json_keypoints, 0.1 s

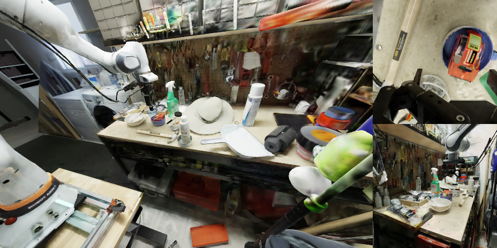R 535 -204 148, -2 -3 -100, 94 35 -3, 88. Camera -24 -616 449, 78 27 -57, 28 -96 -8
{"arm": {"points": [537.5, -200.3, 268.1, 485.0, -223.2, 149.7, 585.9, -185.3, 146.7]}}

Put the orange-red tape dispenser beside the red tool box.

{"arm": {"points": [559.3, -209.9, 256.3, 505.9, -223.6, 136.8, 611.0, -200.0, 135.7]}}
